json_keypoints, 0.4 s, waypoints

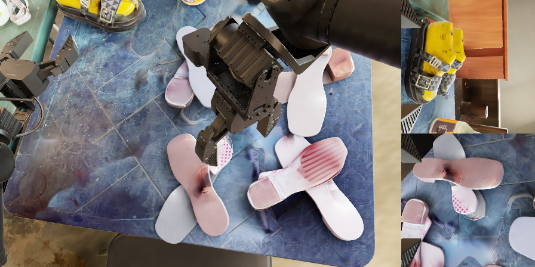R 308 -182 139, -26 7 -96, 56 -80 -21, 108. L 585 246 165, 96 -12 -26, -13 -99 -1, 108. Camera 158 -195 703, 31 14 -94, 4 -99 -14
{"right": {"points": [339.4, -190.6, 254.3, 272.6, -130.3, 152.4, 343.6, -233.1, 125.3]}, "left": {"points": [470.5, 260.7, 196.0, 577.2, 182.7, 164.2, 593.8, 309.4, 165.7]}}

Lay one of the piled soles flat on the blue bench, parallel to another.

{"right": {"points": [195.5, -110.7, 198.6, 156.9, -72.5, 74.0, 216.6, -184.7, 86.6]}}
